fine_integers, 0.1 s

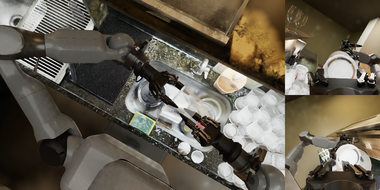R 284 -88 468, 20 98 -8, 88 -22 -42, 27. L 324 -63 448, -21 -97 9, -84 22 50, 78. Camera 181 10 1103, 14 8 -99, 48 -88 0
28396,-8788,46786,-15706,-7854,-10015,2695,32354,-6263,44806,12288,-8950,6736,7838

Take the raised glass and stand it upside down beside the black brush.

28394,-8788,46769,-15719,-7846,-9994,3362,32360,-6257,44809,12291,-8944,6725,3800
